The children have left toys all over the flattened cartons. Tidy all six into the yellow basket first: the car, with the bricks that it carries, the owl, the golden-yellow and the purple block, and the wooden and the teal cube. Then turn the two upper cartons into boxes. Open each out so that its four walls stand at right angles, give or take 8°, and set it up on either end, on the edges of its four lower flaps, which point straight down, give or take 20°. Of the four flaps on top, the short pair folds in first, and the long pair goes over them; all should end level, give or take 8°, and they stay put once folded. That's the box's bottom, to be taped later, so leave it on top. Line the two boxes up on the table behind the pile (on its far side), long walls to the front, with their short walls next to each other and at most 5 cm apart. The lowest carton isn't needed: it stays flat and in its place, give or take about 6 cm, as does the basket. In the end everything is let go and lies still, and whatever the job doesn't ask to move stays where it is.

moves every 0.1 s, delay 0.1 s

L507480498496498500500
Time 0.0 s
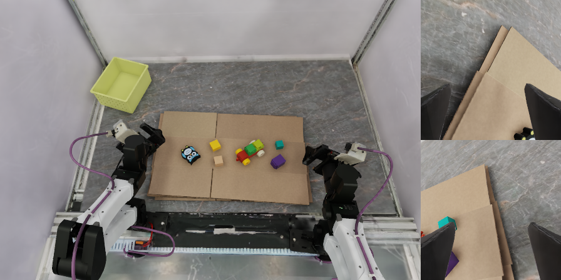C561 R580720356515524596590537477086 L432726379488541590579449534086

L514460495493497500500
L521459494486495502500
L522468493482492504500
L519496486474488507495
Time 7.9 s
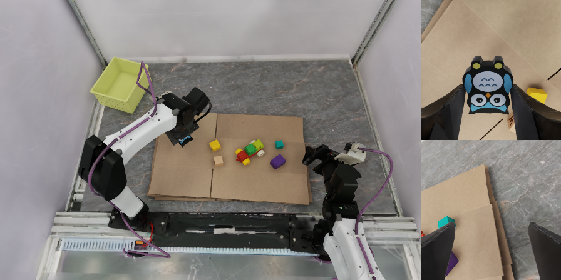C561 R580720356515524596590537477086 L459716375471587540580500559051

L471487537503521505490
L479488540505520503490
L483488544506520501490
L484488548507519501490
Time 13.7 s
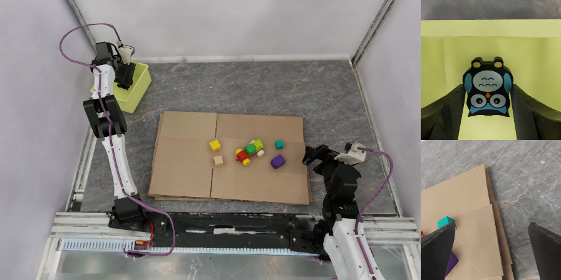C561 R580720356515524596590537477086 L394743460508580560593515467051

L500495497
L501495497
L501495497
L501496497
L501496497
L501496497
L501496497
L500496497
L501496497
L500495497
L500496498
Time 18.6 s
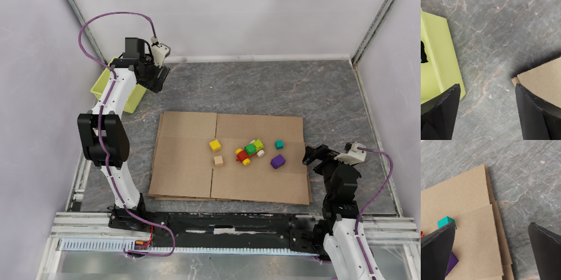C561 R580720356515524596590537477086 L437709425519579558583518447063

L524511480496501499500
L525514477494502500500
L527517471493502500500
L523517473492501500500
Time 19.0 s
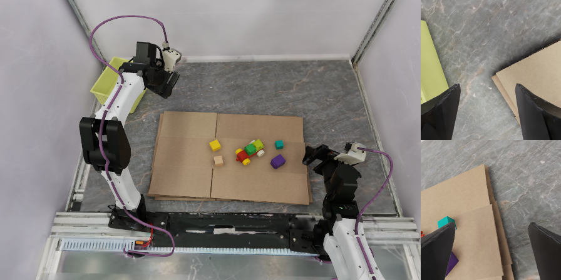C561 R580720356515524596590537477086 L447709419522580556580517443063

L525518471492501500500
L527517472493502500500
L530518469492502501500
L521516476493501501500
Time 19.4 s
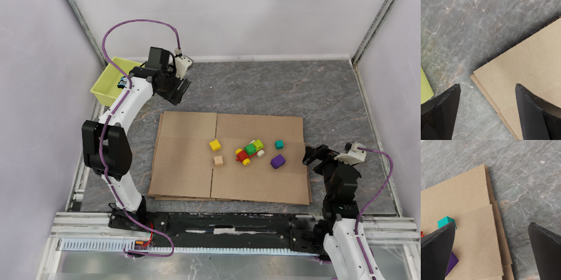C561 R580720356515524596590537477086 L455710413525582552578516439063

L522515476493501501500
L523517474493501501500
L527518470493501501500
L520517476493500501500
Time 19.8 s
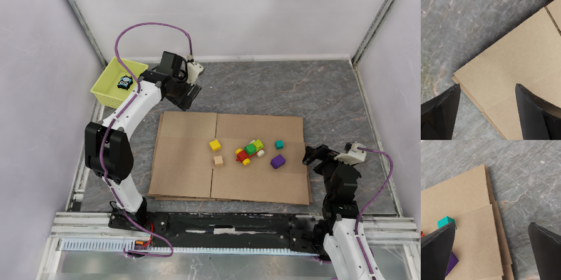C561 R580720356515524596590537477086 L466710405527583548574514434063

L522517475493501501495
L523517475493501501495
L527519472492501502500
L520518476493500502500
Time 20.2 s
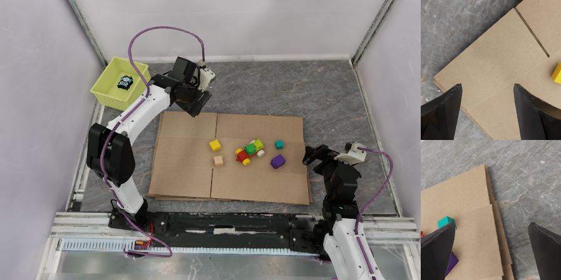C561 R580720356515524596590537477086 L475711399529585545571512430059

L523518477493501502500
L525518479493501502500
L530518479493501502500
L524517484494500502500
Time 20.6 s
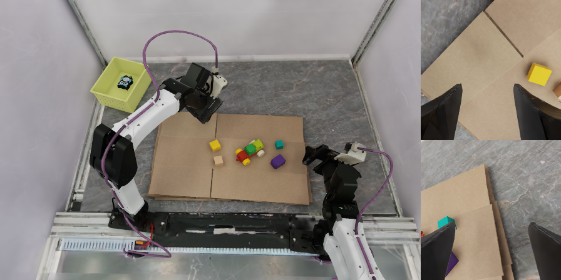C561 R580720356515524596590537477086 L484712392531586541567510427059

L528517484494501502500
L529518483494501502500
L533519481493501502500
L525519485494500502500
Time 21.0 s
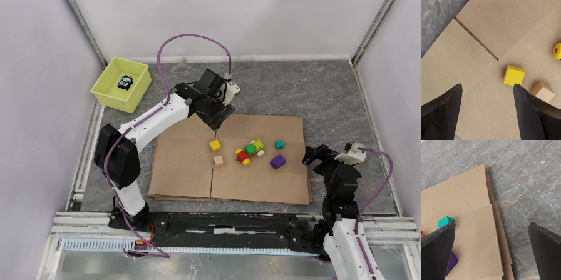C561 R580720356515524596590537477086 L494712385534586537563508423059

L527519483493501503500
L528518482493501503500
L534518480493501503500
L526519484494500503500
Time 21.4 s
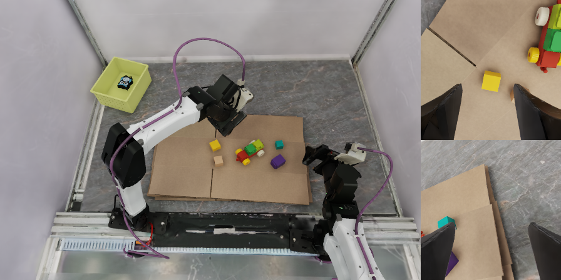C561 R580720356515524596590537477086 L503713379536587533560506420059

L527520481494501503500
L526520482494501503500
L528519484494501503500
L526520485494501503500
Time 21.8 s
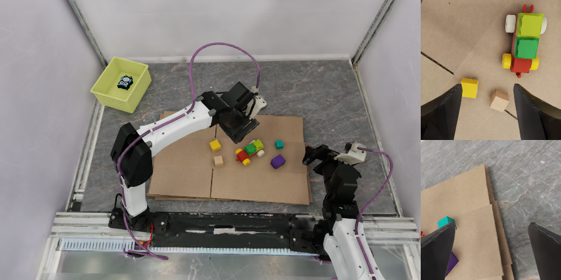C561 R580720356515524596590537477086 L511713372537588529556504417059

L522523488495500503500
L517525492496499503500
L515525497497499502500
L514523499497499502500
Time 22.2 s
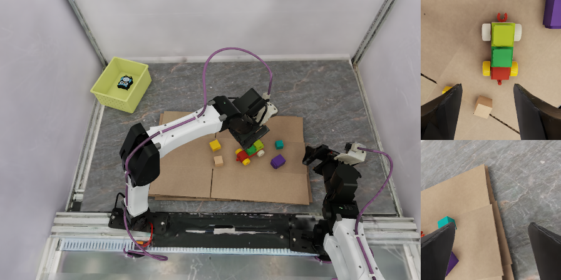C561 R580720356515524596590537477086 L519715367539589526553502415059

L515521500
L516519502499499500500
L515519502
L515519502
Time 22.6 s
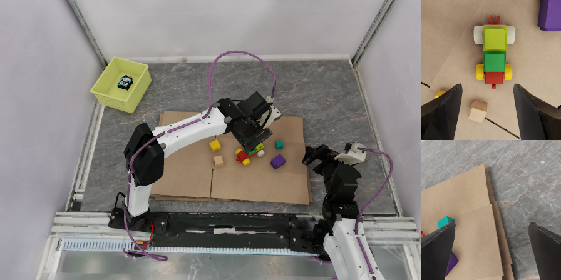C561 R580720356515524596590537477086 L522717365538589524552501415059

L515520502499499500500
L514519503
L511517505
L509515506
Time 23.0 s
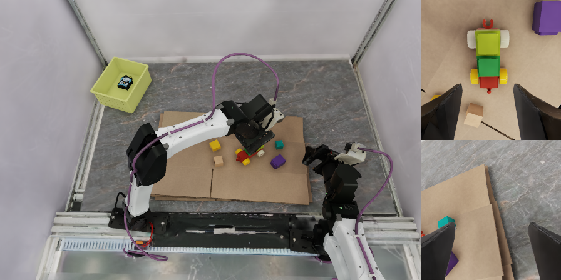C561 R580720356515524596590537477086 L524719364538589523551501414059

L508514506
L507515506
L507515505
L506514504
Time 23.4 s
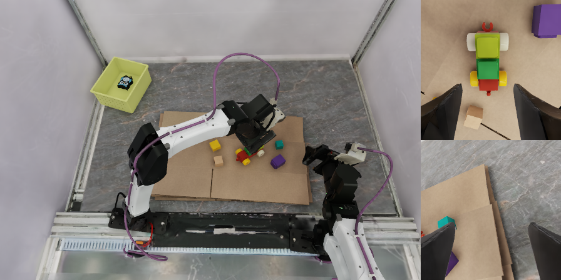C561 R580720356515524596590537477086 L525719364539589524551500414059

L503509503
L502502502
L501498502
L500497501
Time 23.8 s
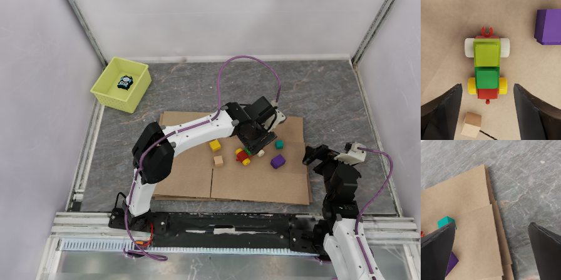C561 R580720356515524596590537477086 L526723365537590523552500415059

L499498501
L498499500
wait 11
L499511500
L499520500500501500500
L499527500
L499523500
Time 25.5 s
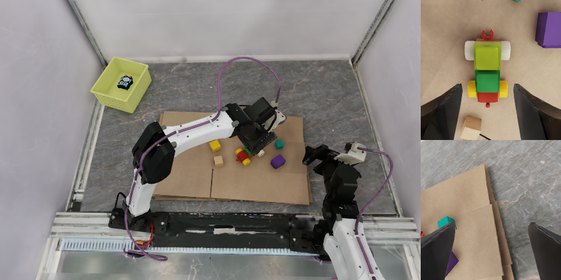C561 R580720356515524596590537477086 L526725365538590523552500415059

L501519502
L502518502
L501521501
L499522500
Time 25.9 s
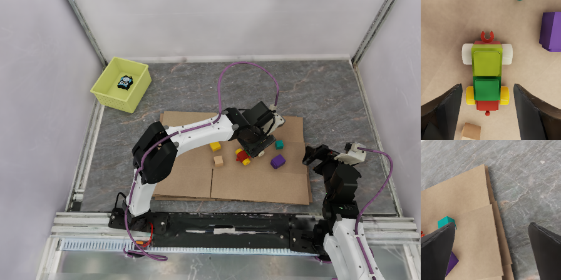C561 R580720356515524596590537477086 L526729365539589524552500415059

L499521501
L499522500
L498523500
L498524500
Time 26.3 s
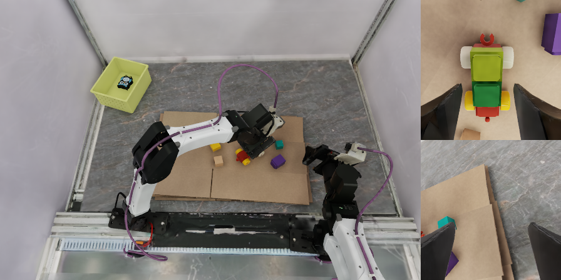C561 R580720356515524596590537477086 L527731366540588525552500415059

L497523499498501502500
L497521499498501502500
L496519499498501503500
L496518500498501503500
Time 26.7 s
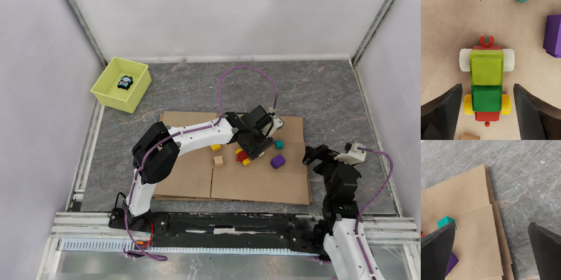C561 R580720356515524596590537477086 L527733366541588525552500415059

L496517500498501503500
L496517500498501503500
L496516499498501503500
L497513498498501503500
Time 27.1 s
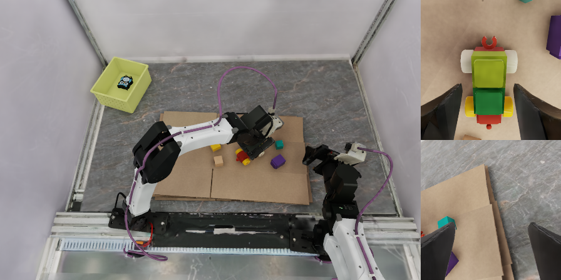C561 R580720356515524596590537477086 L527734366540588525553500415059

L499507497
L501501498
L501498499
L501498499
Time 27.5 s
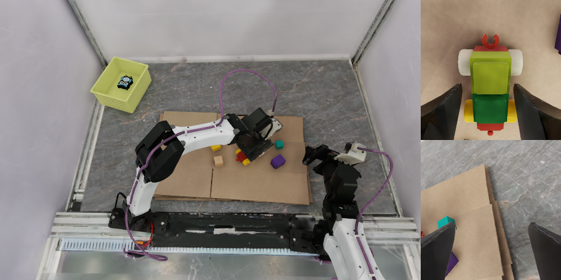C561 R580720356515524596590537477086 L526738366538590524552500415059

L501498499
L501498499
L501498499
L501498499
L501498499
L501498499
L501498499
L501498500
hold
L501498500
L501498500
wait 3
L501498500500500500460
L501498500500500500460
L501498500500500500460
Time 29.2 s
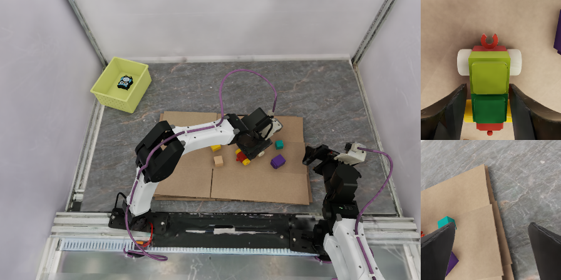C561 R580720356515524596590537477086 L526738366538590523552500415040

L501498500501500499469
L502498500501500499469
L502498501501500499469
L497474505501497498490
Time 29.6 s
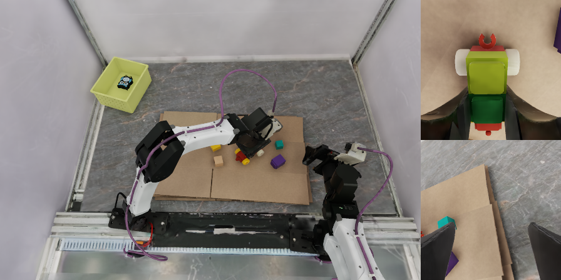C561 R580720356515524596590537477086 L526738366538590523552500415032

L493450509501493496490
L487430511501492495490
L479417513501490494490
L465431516501492496490
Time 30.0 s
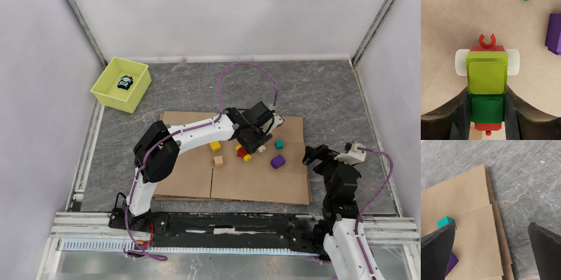C561 R580720356515524596590537477086 L526728367539589524554499416032

L454454516500493499490
L451478513498496502490
L452492516499496502490
L454498518500497500490
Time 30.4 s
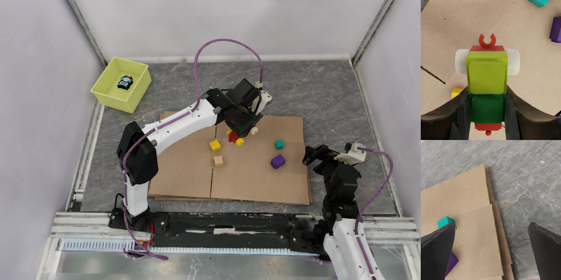C561 R580720356515524596590537477086 L516711374541586530561498421032

L455499521502497498490
L457495524503497497490
L459493526505497495490
L461493526505497495490
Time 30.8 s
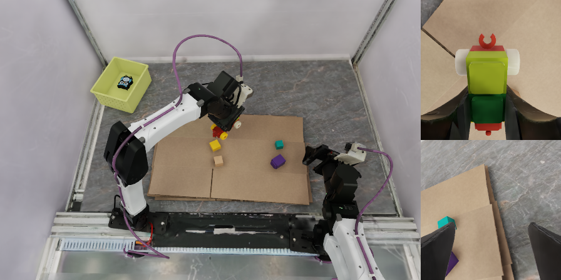C561 R580720356515524596590537477086 L504712380538587530565498424032

L473496517504499496490
L473496517504499496490
L471497518504499496490
L463498521504498496490
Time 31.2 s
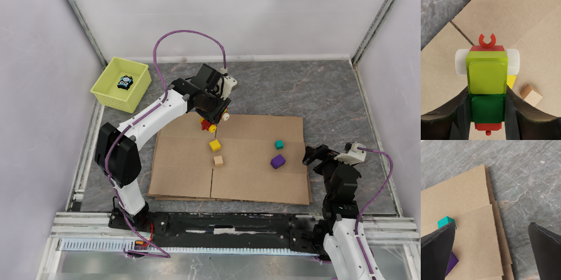C561 R580720356515524596590537477086 L493710387539585534569498427032

L470496518504498497490
L470496518505498497490
L471496517505499496490
L464497520504498496490
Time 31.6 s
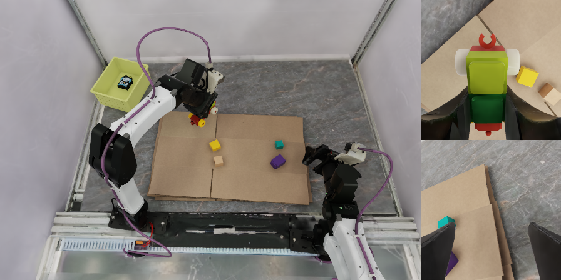C561 R580720356515524596590537477086 L483710393539584538572498431032

L470496517504498497490
L472496519504499497490
L474497520504500496490
L469497526505499496490
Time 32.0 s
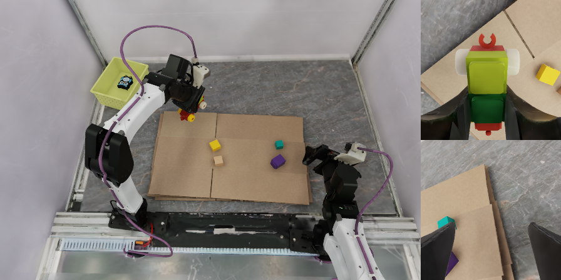C561 R580720356515524596590537477086 L474710398538583540575497434032

L473497525505498497490
L472498525505498497490
L473498525504499497490
L466498528504498496490
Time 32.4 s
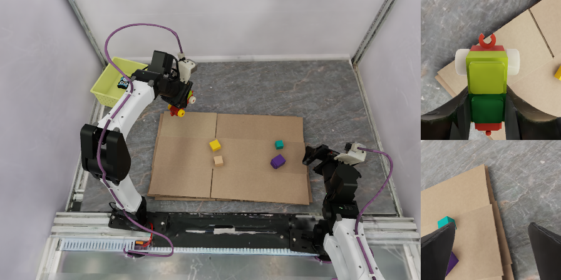C561 R580720356515524596590537477086 L463709404538582543578497438032

L473499524503499497490
L472500521502499497490
L472501520501500497490
L466501521501499496490
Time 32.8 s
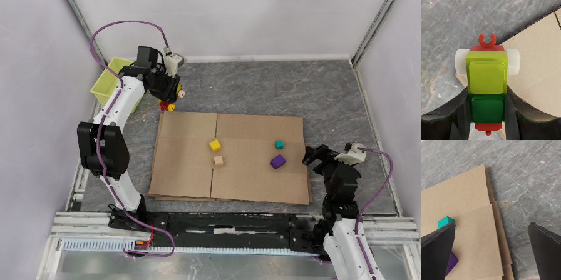C561 R580720356515524596590537477086 L454709411537580547581496441032

L459503522500497497490
L459503521500497497490
L462502522500498496490
L476502515500500497490
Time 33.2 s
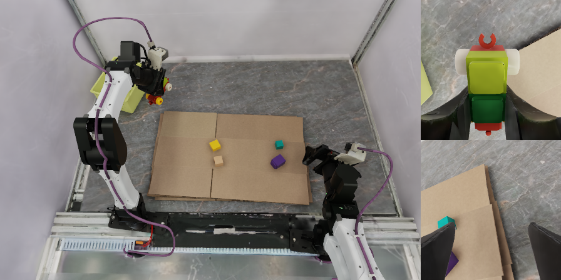C561 R580720356515524596590537477086 L441708419536579550584495446032

L474503515500500497490
L472503515500499496490
L466502521501498496490
L471503515501498496490
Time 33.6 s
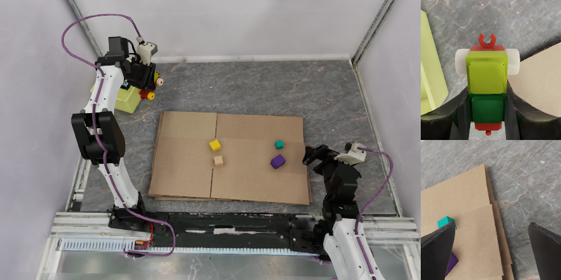C561 R580720356515524596590537477086 L432708424536577552586494449032

L471504515500498497490
L472503515500499496490
L467501522501499496490
L473503515501499496490
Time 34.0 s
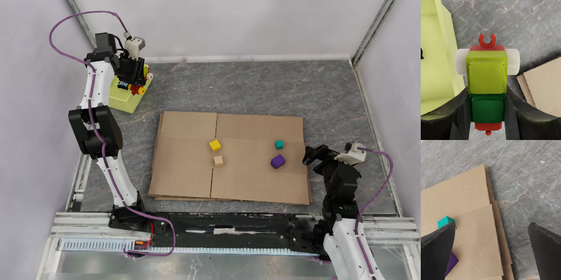C561 R580720356515524596590537477086 L422707431535576555588494453032

L471505512500498496490
L471505512500498496490
L466501520501498495490
L473503514500499496490
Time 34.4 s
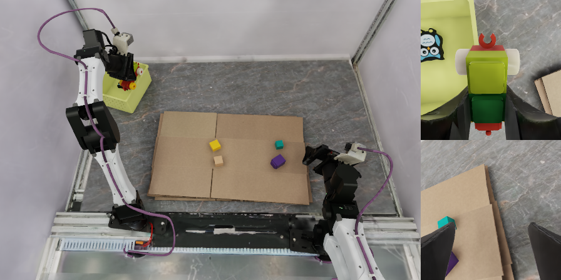C561 R580720356515524596590537477086 L413707437534574558590493457031

L472512511498498496490
L473519509497499495490
L474518513498499495490
L478531509496498496490
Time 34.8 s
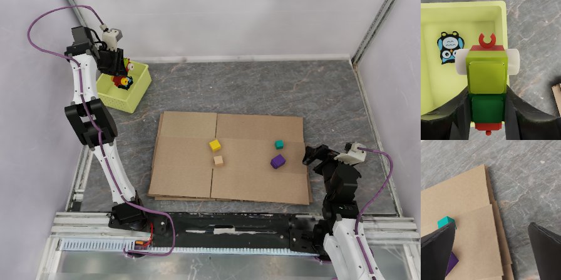C561 R580720356515524596590537477086 L403708443532573560592492460031

L484542501494498496490
L492546498493499497490
L500550498493500497490
L502552499493500498490
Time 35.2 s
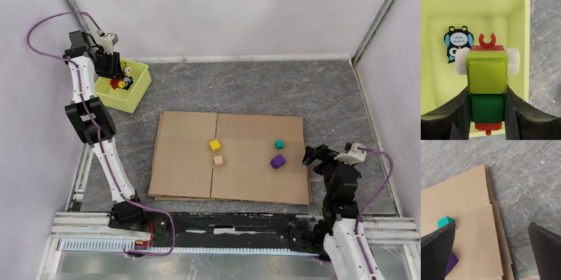C561 R580720356515524596590537477086 L399715444532575558592489463031

L504550499493500499490
L504539500495500499490
L505533501496501499490
L505529500497501499490
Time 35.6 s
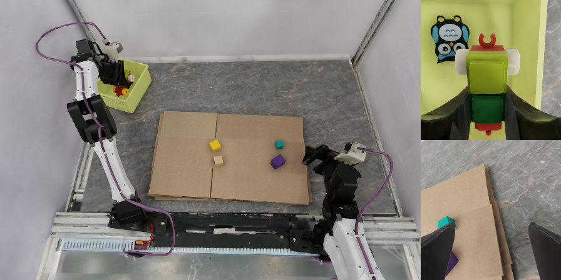C561 R580720356515524596590537477086 L399727443533578553592485464031

L505529499497501499490
L504529497497501498490
L504528497497501498490
L503526498497501498490
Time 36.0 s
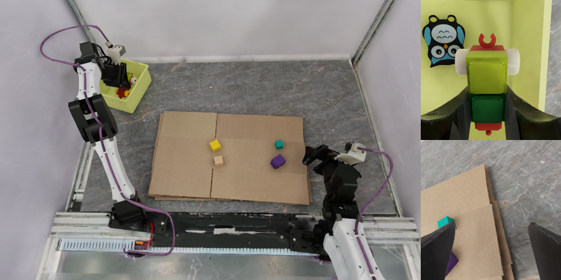C561 R580720356515524596590537477086 L401731443534578552592484463031

L504525498497501498490
L505526498497501498490
L505523497497501498490
L505521497497501498490
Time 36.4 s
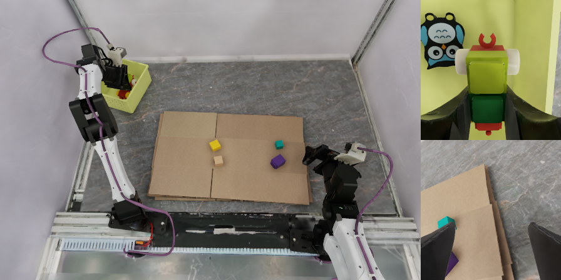C561 R580720356515524596590537477086 L401734444534579551592484463031

L504518497497501498490
L504517497498501498490
L503516497498501498490
L503515497
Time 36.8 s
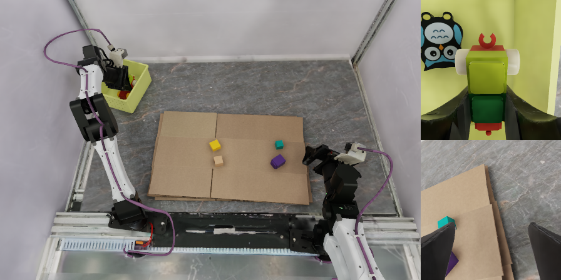C561 R580720356515524596590537477086 L401735443535579550591483463032

L503513497
L503509498
L503505499
L502501500
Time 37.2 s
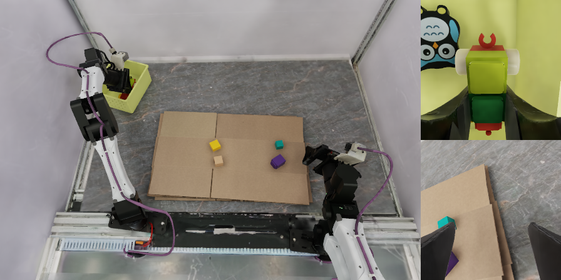C561 R580720356515524596590537477086 L401739443535580549591482464032

L502498501
L501498501
hold
hold
